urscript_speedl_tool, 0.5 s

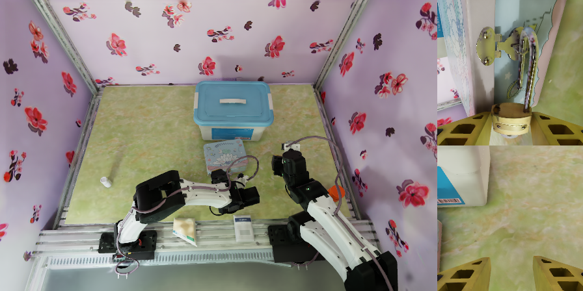R 257 806 425, 2 57 82, 100 0 -2, 31. L 8 881 376, -24 55 80, 18 84 -52, 28. Camera 935, 1 86 51, 100 -2 0

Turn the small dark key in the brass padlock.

speedl(in_tool([0.000, 0.000, 0.000, 0.00, 0.00, 0.00]), a=5) # right
rq_move(172) # right
speedl(in_tool([0.029, 0.006, -0.006, 0.00, -0.01, 0.00]), a=5) # left
rq_move(255) # left
